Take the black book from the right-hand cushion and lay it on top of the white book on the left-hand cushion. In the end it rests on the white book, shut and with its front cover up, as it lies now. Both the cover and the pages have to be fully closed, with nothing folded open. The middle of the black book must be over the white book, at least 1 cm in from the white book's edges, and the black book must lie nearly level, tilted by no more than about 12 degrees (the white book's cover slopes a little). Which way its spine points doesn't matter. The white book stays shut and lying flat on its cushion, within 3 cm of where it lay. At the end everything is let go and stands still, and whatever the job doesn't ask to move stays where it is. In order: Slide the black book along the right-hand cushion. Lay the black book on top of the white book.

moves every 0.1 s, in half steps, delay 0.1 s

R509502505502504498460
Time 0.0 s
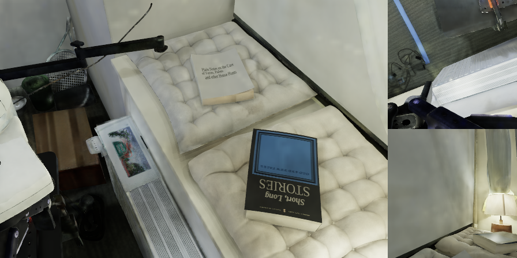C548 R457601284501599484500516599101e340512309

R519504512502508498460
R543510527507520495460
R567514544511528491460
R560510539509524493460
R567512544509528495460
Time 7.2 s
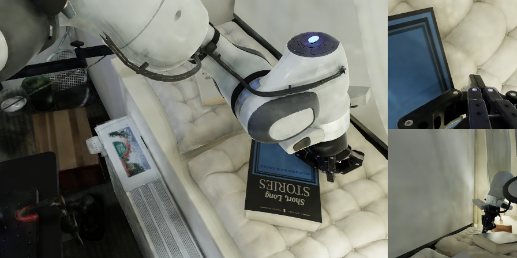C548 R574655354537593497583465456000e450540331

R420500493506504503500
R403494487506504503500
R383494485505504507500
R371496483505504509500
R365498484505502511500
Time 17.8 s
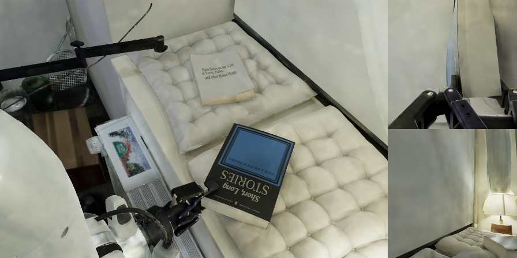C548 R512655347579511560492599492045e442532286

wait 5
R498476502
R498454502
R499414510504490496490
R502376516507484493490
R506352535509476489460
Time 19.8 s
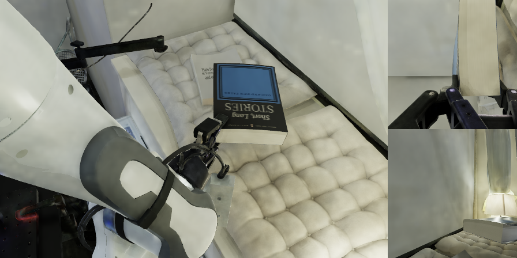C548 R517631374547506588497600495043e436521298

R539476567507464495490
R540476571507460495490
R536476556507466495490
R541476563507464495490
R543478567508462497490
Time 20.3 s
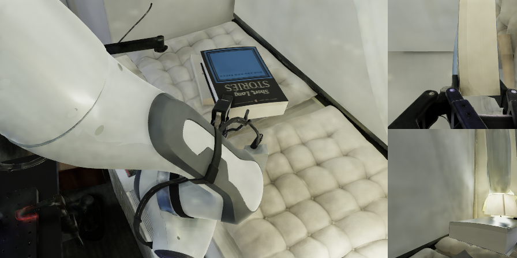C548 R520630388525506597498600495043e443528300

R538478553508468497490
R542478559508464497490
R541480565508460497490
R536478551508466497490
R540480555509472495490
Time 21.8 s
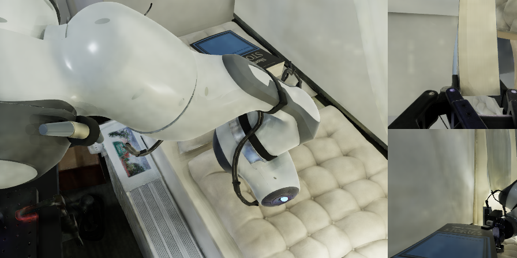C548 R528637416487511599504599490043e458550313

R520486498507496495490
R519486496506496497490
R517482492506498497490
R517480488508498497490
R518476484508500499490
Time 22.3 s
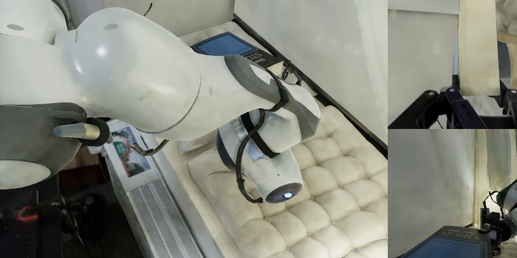C548 R528640419485511598506599489043e459552315

R516474484508500499490
R516474484508500499490
R514472483508500499490
R512474483508498499490
R508478487508498499490
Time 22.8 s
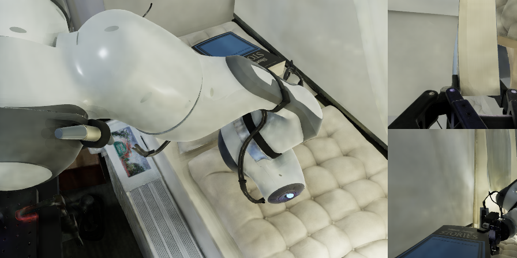C548 R530639418485511598507599490043e459553315

R503486490
R498494498
R496500504
R495500507
R497500506
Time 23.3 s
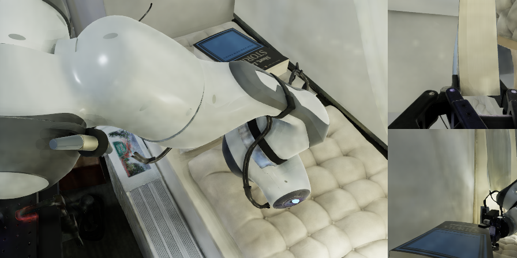C548 R531637416485508599507600493043e459553313

hold
hold
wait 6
R496514500498502500490
R494524499
R494530499496502500490
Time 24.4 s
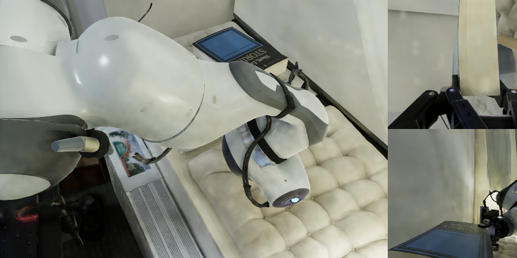C548 R531637416484507599507600494043e459554313

R494534499
R494532499
R496530500
R498522500
R500522500
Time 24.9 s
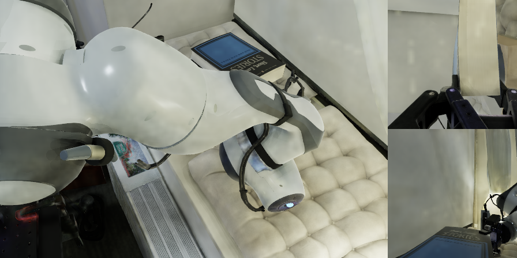C548 R529641416485508599506600493043e460556313

R500522500
R502522500
R502518500
R502516500
R504512500
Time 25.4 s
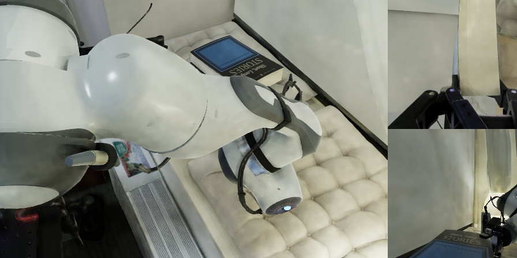C548 R529643416485508599506600493043e461557313

R502510500496500496490
R502508500496500496490
R502508500
R502508502
R500506502
R500506502
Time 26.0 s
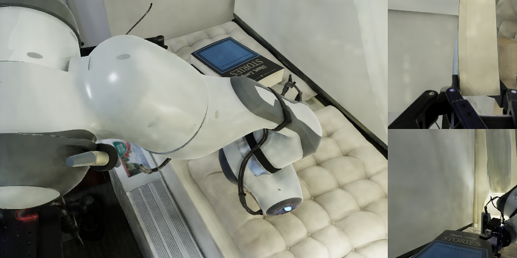C548 R529644416485508599507599493043e461557314

R500504502498500500519
R500502500498500500519
R500498500498500500519
R498496500498500500512
R497498477
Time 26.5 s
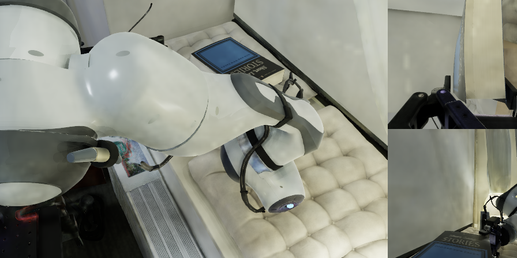C548 R530643417485509598509599493062e461557314

R497500455
R500500428
R503500406
R500484393498500504539
R498470391495500506539
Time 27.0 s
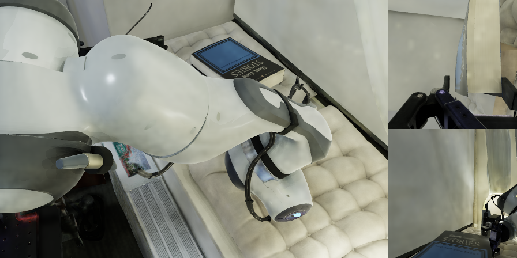C548 R533641410486508599510599493063e460556311

R494446395495498506536
R487430402493498507525
R480448429491498507515
R475474457491498507500
R468500480491498509500
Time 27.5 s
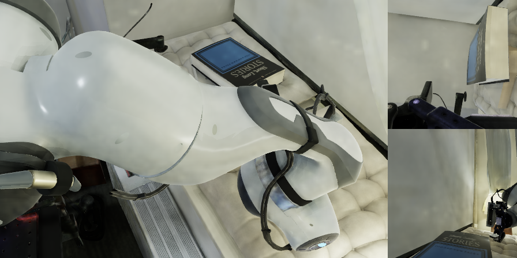C548 R537629394487507599511599495100e458550304

R467516490493498509500
R469522492493498509500
R473520491493498507500
R481514490493498507500
R489506491496500504500
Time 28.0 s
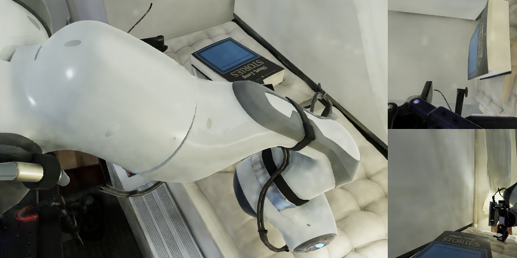C548 R534630393485508599509599493100e456547304

R497500494
R500498496
hold
R504502500
R504504500
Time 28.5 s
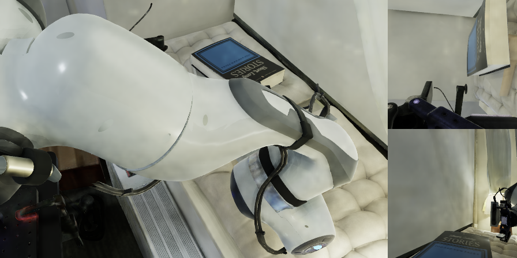C548 R533630392485509598508599492100e456546304

R504504502
R504504502
R504502502
R502502502
hold
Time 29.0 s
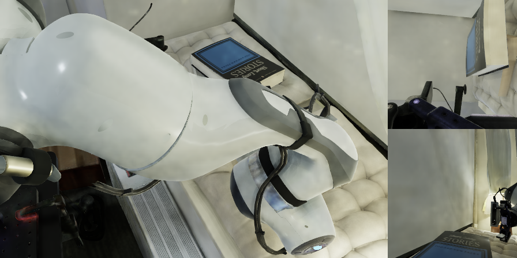C548 R533630392485510598508599491100e456546304

hold
hold
hold
hold
hold
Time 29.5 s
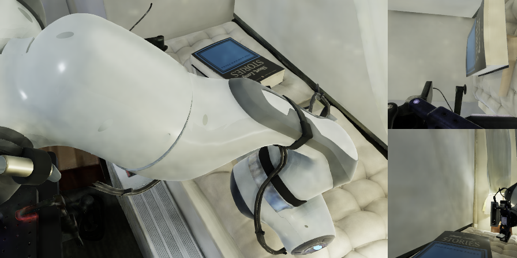C548 R533630392485510598508599491100e456546304

hold
hold
hold
hold
R504498500
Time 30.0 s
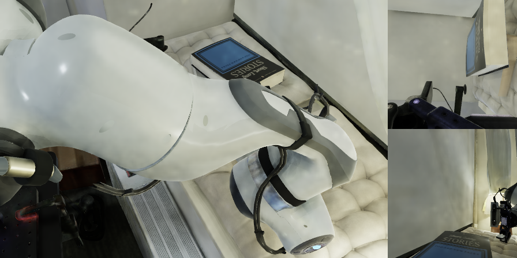C548 R533630392485510598507599491100e456546304

R504498500
R504498500
done
